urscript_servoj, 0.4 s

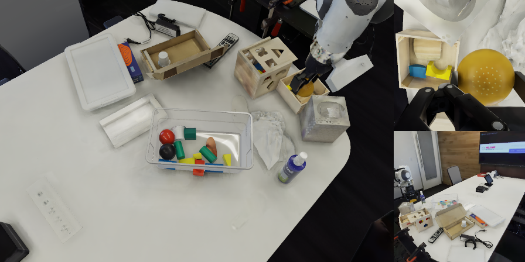R joints 51 37 -9 -110 6 142 136, 443 412 193, -5 -5 -100, 99 -14 -4, 70. Camera 1058 588 941, -31 -34 -89, -74 67 0
servoj([0.8984, 0.6506, -0.1506, -1.9165, 0.1012, 2.4706, 2.3694])
rq_move(53)

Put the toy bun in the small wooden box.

servoj([1.0619, 0.6739, -0.1617, -2.0575, 0.0876, 2.5180, 2.6025])
rq_move(168)
